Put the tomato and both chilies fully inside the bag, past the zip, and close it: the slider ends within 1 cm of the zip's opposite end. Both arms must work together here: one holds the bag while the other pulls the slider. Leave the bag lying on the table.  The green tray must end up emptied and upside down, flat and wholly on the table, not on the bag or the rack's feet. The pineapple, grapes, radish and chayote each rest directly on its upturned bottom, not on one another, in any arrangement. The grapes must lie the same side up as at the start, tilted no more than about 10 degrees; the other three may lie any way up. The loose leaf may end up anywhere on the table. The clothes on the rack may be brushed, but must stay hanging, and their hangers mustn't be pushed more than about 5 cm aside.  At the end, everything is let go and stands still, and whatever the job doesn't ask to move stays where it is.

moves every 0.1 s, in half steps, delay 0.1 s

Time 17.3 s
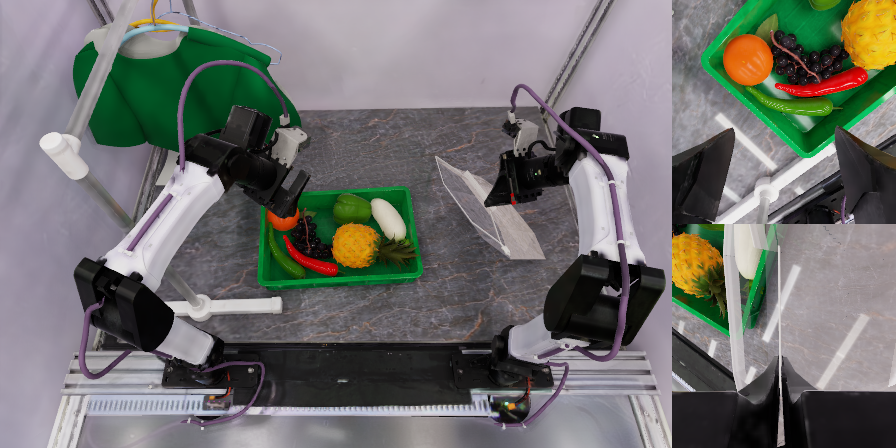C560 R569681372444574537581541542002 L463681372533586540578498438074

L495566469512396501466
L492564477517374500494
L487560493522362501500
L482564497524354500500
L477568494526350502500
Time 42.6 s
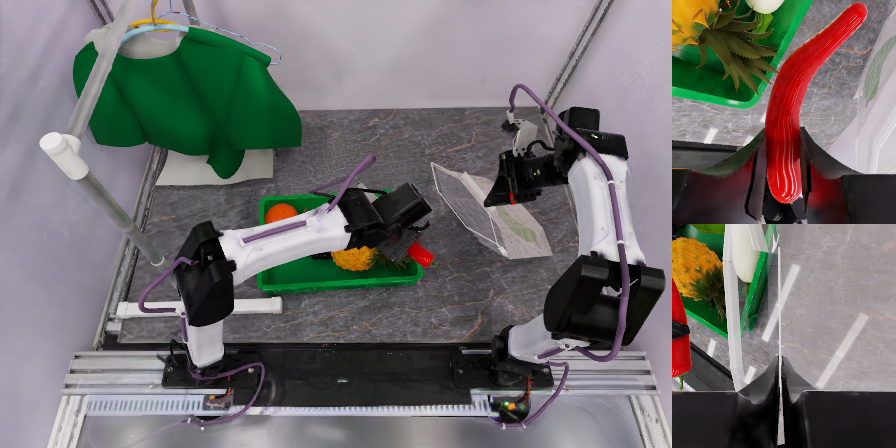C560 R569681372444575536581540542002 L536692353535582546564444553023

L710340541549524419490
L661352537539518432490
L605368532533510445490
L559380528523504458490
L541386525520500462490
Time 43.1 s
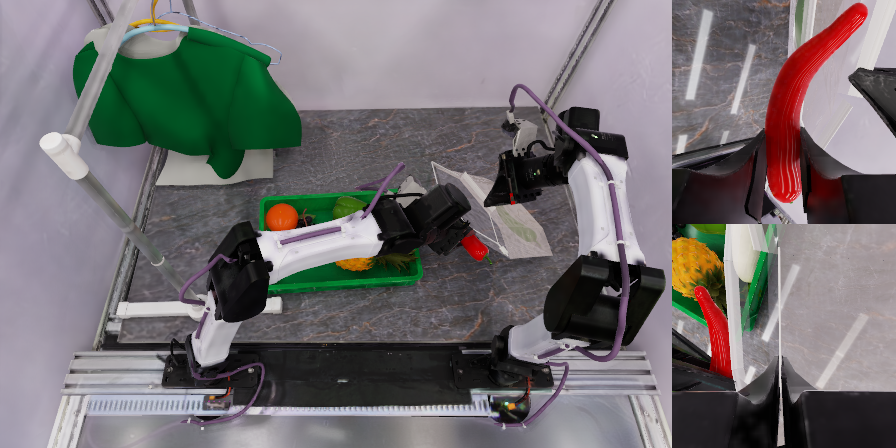C560 R569681372444575536581540542002 L558686354555567550556426538023

L537392524517500463490
L537392524516498465490
L532400523515498466490
L526414519514498471490
L517440515511498478490
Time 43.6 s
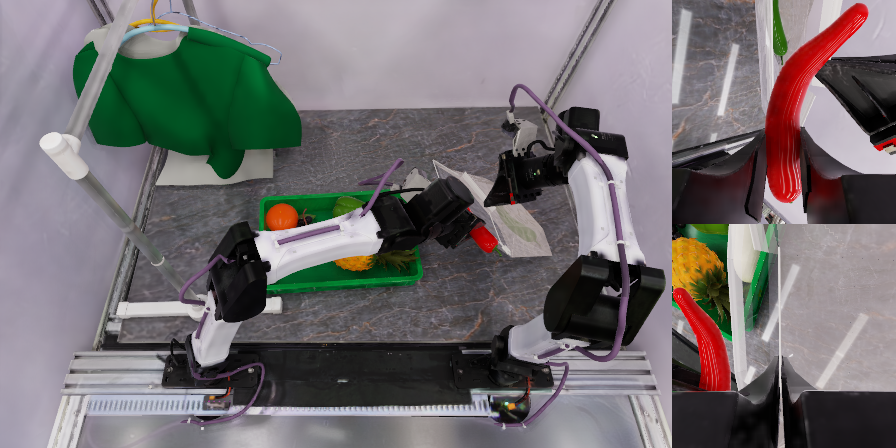C560 R569681372444575536581540542001 L562678356561559553549420534023

L507462510508498486490
L501472508504498491490
L495480506502498494490
L494490505
L493500503
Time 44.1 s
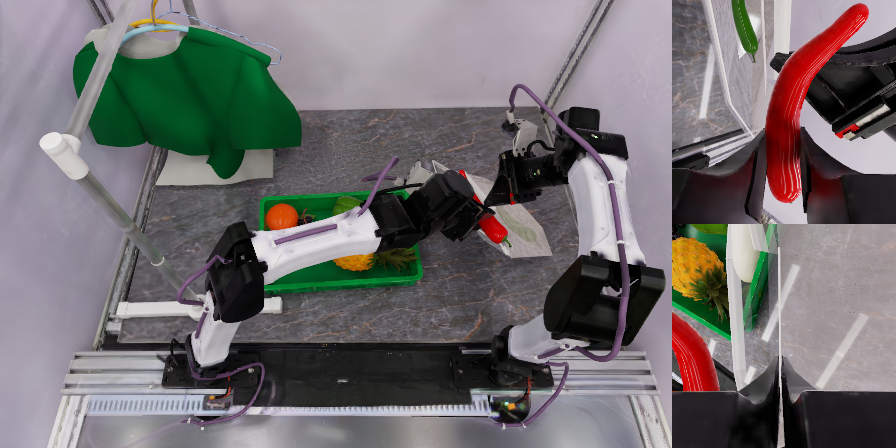C560 R569681372444575536581540542001 L564672357565553555543415531023

L496510499
L498516499
L498518499
L498518499
L498518499
L498516499
L498516499
L498516499
L498514499
L498512499
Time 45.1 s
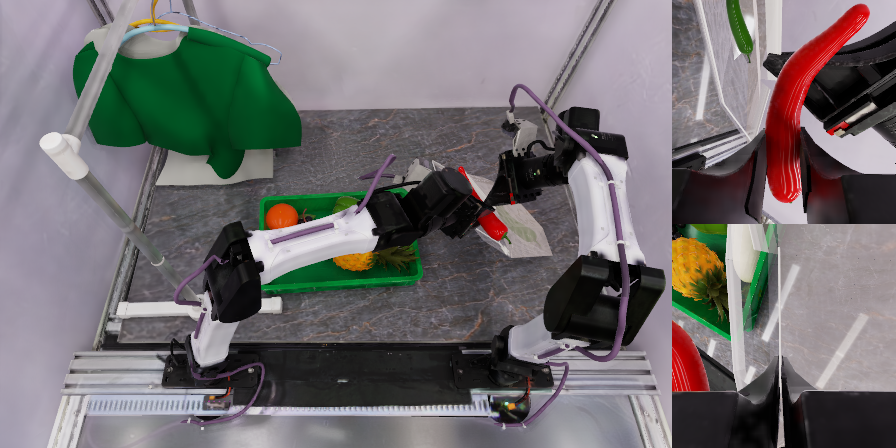C560 R569681372444575536581540542001 L563672357565553555543415531023

L500508500
L500506500
L503504500
L502504501
L504514505489506495490
L506524512479514488490
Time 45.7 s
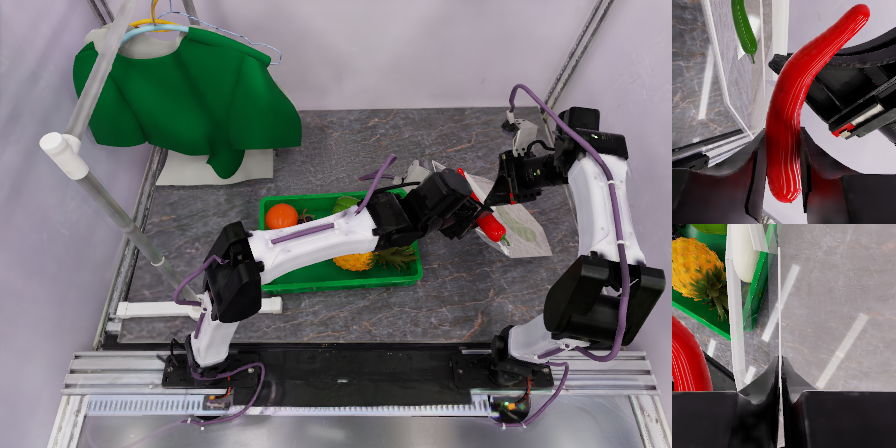C560 R569681372444575536581540542002 L563672357565554554543416532023

L508536516470520483490
L511540515465524477490
L514542505472522480490
L515546493482518484490
L508544486491514489490
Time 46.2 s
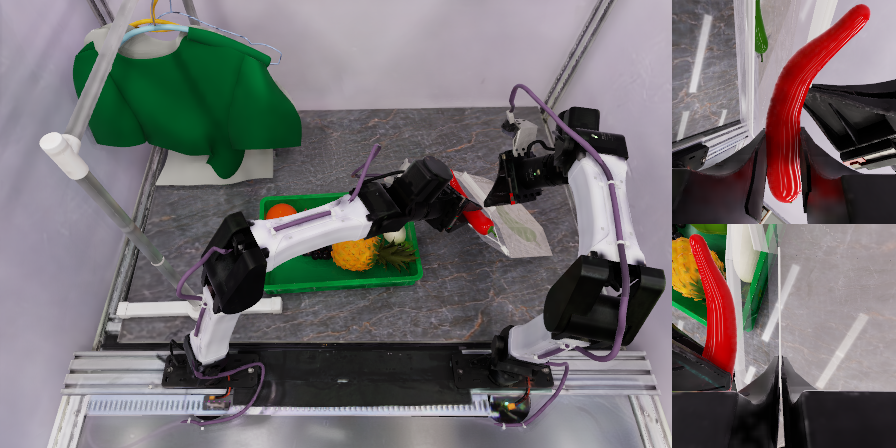C560 R569681372444575536581540542002 L560681363570558542541420543023

L501538488497512488490
L499524494500510490490
L495518494498508496490
R497500498 L507520507496510499490
R495500496 L518530520493514500490
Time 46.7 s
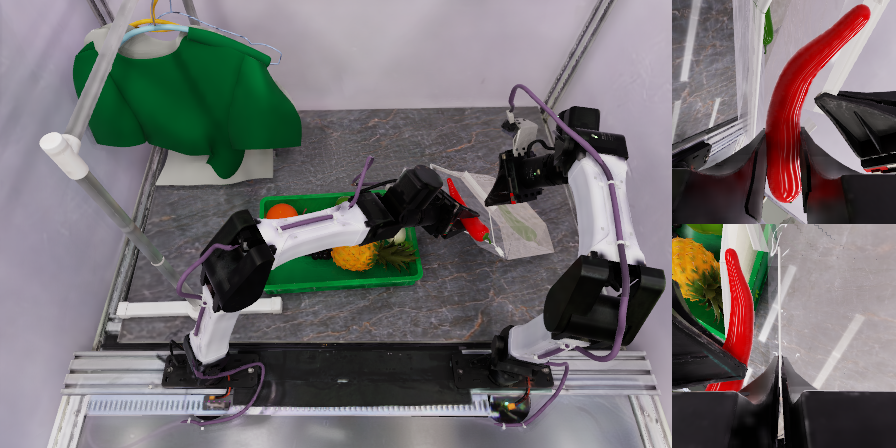C560 R570681372445575537582539542002 L561685362575553539537417543023

R497500498 L527538534484508495490
R498500496 L538546547476500492490
R498500496 L528542530478498496490
R495498496 L516540512483500500490
R490498493495498506499 L506536499488502503490
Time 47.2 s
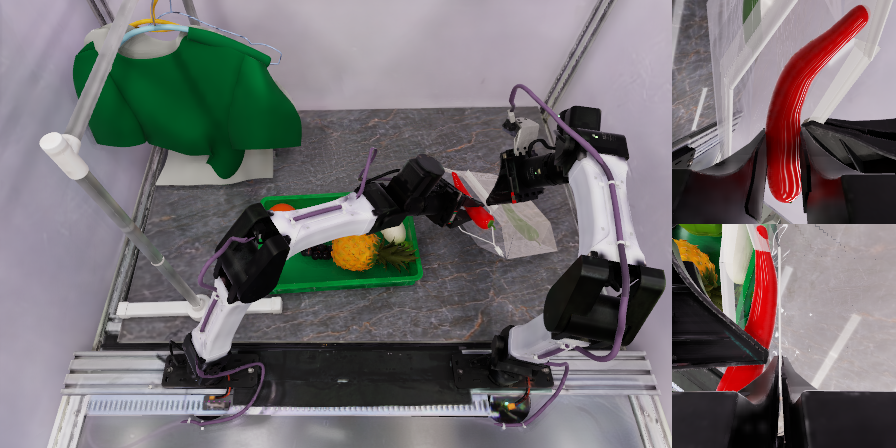C560 R571681373447576538583537542002 L565686369578551535532418549023

R487498493497498508499 L504534498491502506490
R487498493497498508499 L504536498491504506490
R489498495498498506499 L504536498493504507490
R489498495498498506499 L502536497493504507490
R489498495498498506499 L500534497495502506490
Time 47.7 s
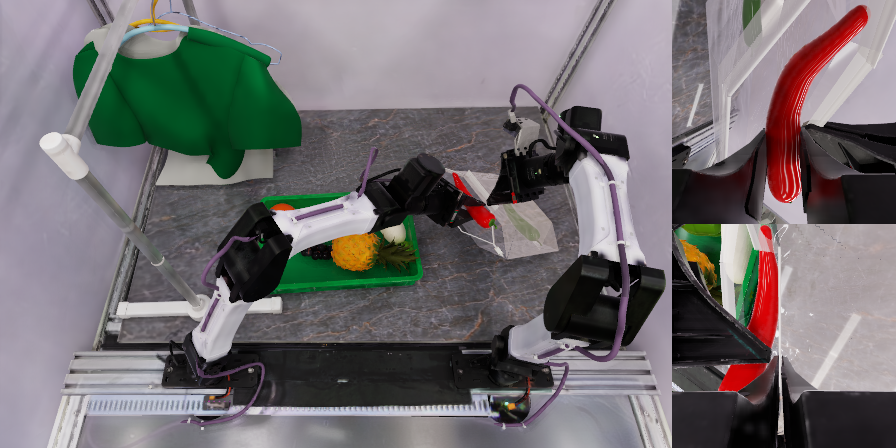C560 R571681373447576538583537541002 L566687369579552534531419550023

R489498495498498506499 L498528496495502506490
R489498495498498506499 L498526496498500506490
R489498495498498506499 L498522496498500506490
R489498495498498506499 L497522498498500506490
R491498496498498506499 L497522498498498506490
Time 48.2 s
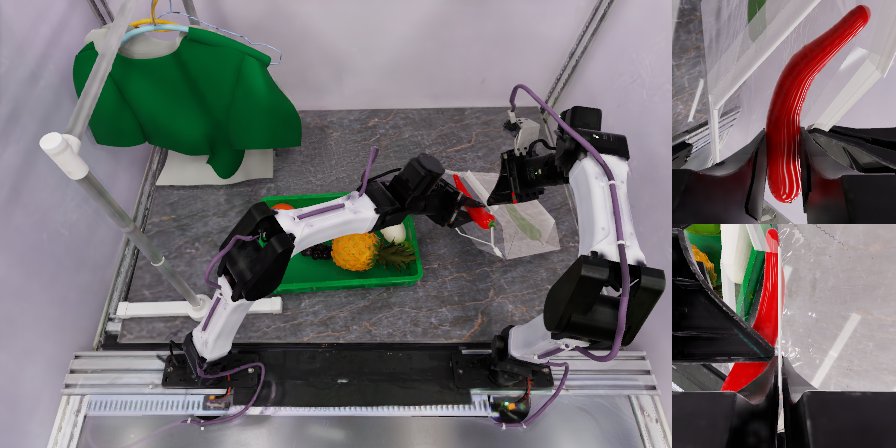C560 R571682373447576538583537541002 L566688369579552532532420551023

R491498496498498506499 L497522498498498506490
R491498496498498506499 L497520498498498506490
R491498496498498506499 L497520498498498506490
R491498496 L497520498498498506490
R492498497 L498518499498498506490
R492498497 L498518499499498504490
R492498497 L498518499
R491496499 L497518500
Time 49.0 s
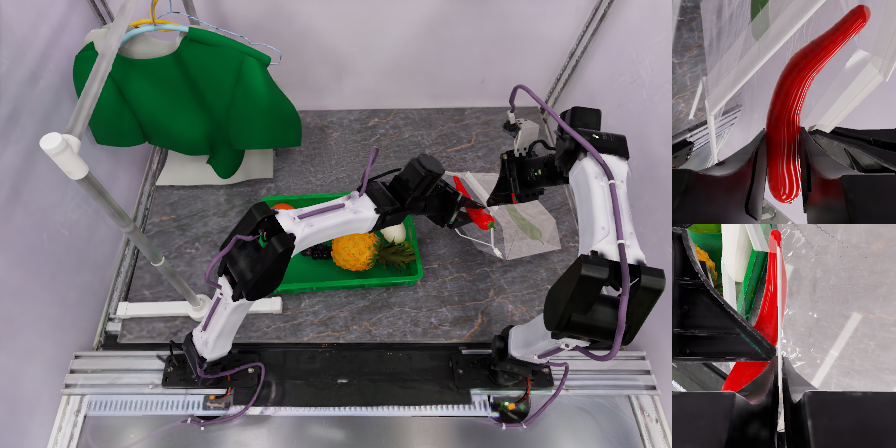C560 R571682372446576537583538541003 L566689368579553530533421552023

R491496499 L497518500
R493496500 L497516500
R493496500 L497516500501498506490
R493496500 L497516500501496506490
R493496500 L497516500501496506490
R493496500 L497516500
R493496500 L499516502
R493494500 L499514502
R493496500 L499514502
R494494501 L499514502
R494494501 L499514502
R494496501 L499514502
R494496501 L499514502
R494494501 L499512502
R494494501 L499512502
R494496501 L499512502
R494496501 L499512502
R494496501 L499512502
R494496501 L499512502
R494496501 L497512500502496504516
R494496501 L493512500502496504516
R494496501 L494512498502496504515
R499496504 L494510498
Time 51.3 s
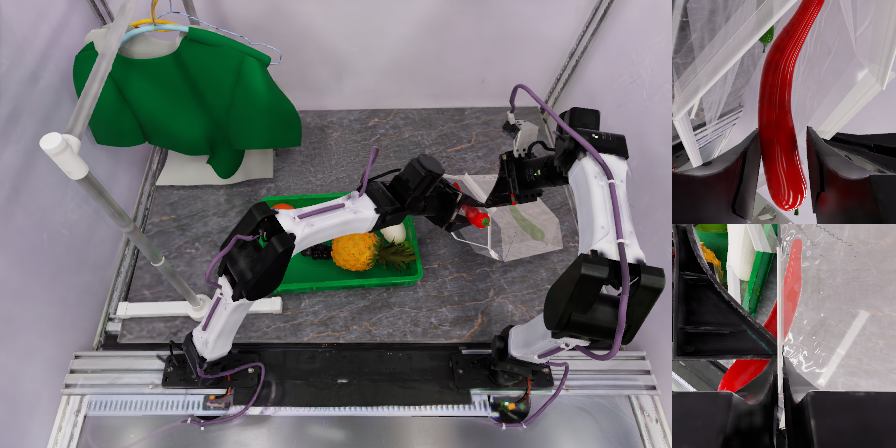C560 R570682371445575536582541540004 L566689368579554530534422552037

R501496506 L475492487
R501498506 L453474476
R501496506 L433446466
R507500507505498496496 L427404464
R519504511505502489496 L427350467509498491500
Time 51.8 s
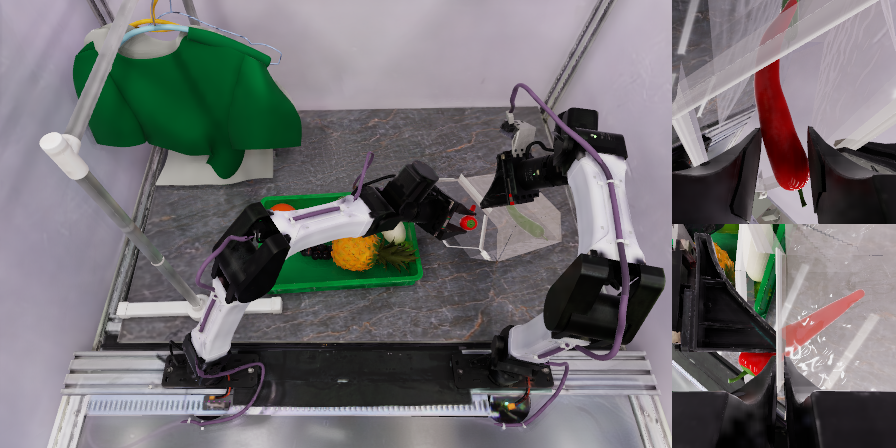C560 R566680370438571534578547542005 L559692364575560529538426555037

R529510514506504482496 L426322466511500488500
R537516514506504477496 L395366491511494508540
R537516514505504476500 L363422512512490528540
R535518513505504476500 L336478532510486547536
R535518510504504478500 L323510540509486559509
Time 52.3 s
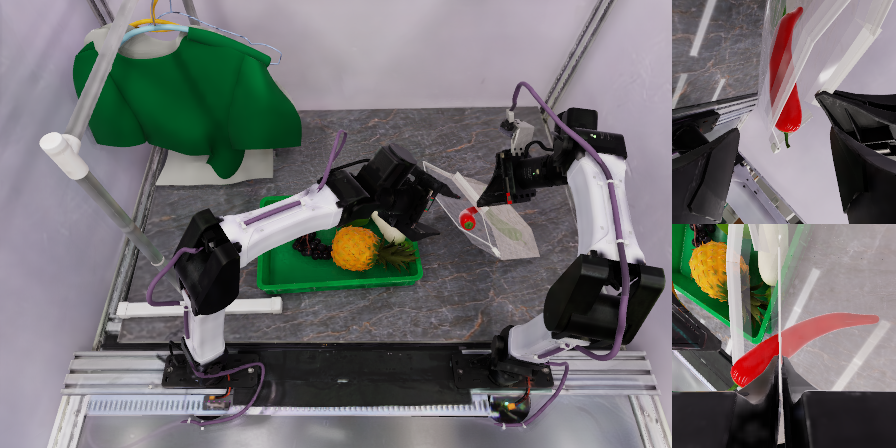C560 R565679371437570534576549542001 L541681364565569531545432558078

R531518508502504480500 L320514537510486561505
R528516506501504481499 L321508533513488561500
R522514504501504486499 L322498534515490561500
R516510502498502489499 L321494539517490562500
R510508500499502494499 L320498540516492563500
